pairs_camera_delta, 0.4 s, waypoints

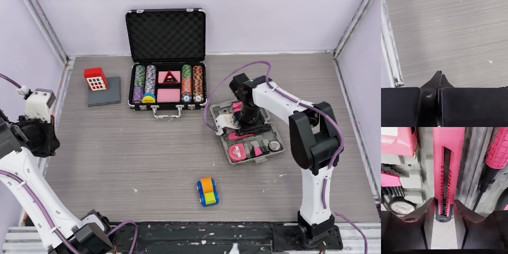R 224 8 1054, 3 51 86, -30 -82 50, 24. L -353 38 789, 12 -20 97, 99 13 -9, 0. Camera 971, -2 -49 -87

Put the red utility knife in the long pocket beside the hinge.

R: position x=+1 y=+4 z=+10 rotation rx=+0.1 ry=-0.4 rz=-0.6 grip=-13 | L: position x=+0 y=+0 z=+0 rotation rx=+0.1 ry=+0.1 rz=+0.0
